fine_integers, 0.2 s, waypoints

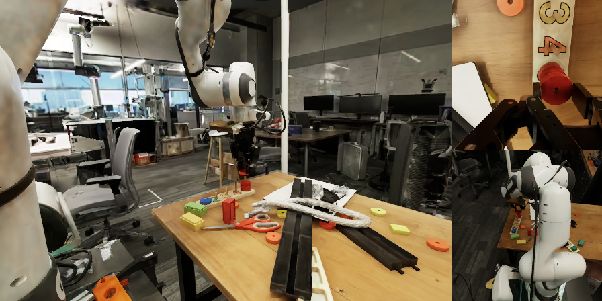R 587 243 92, 1 0 -100, 7 100 0, 36. Camera 76 -304 319, 60 77 -21, 78 -62 -3
58711,24339,9174,1078,31285,44,3573

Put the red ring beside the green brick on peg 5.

59020,24590,8356,1114,31387,-16,3
